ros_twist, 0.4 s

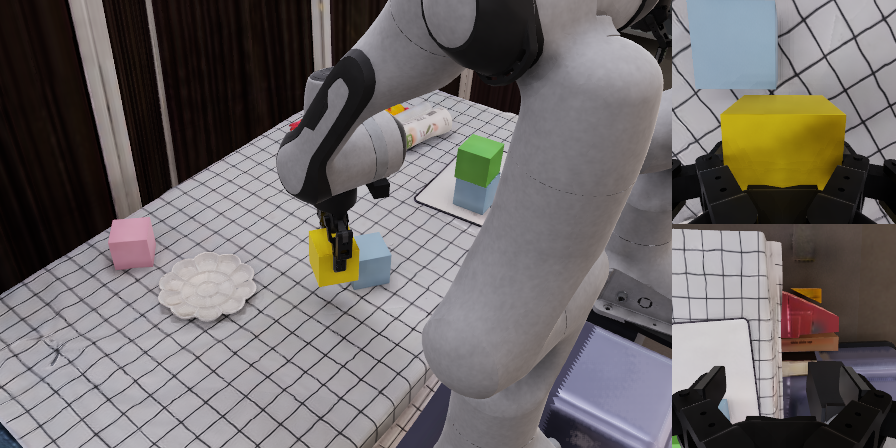R 170 -546 307, 0 0 -100, -100 -2 0, 85. L 381 111 111, 0 0 -100, -83 55 0, 64. Camera -173 759 840, 51 -60 -62, -76 -65 0

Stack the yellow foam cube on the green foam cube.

right_twist: {linear: {x: 0.000, y: 0.000, z: 0.000}, angular: {x: 0.00, y: 0.00, z: 0.00}}
right_gripper: {position: 0.085}
left_twist: {linear: {x: 0.002, y: 0.000, z: 0.006}, angular: {x: 0.00, y: 0.00, z: 0.00}}
left_gripper: {position: 0.025}
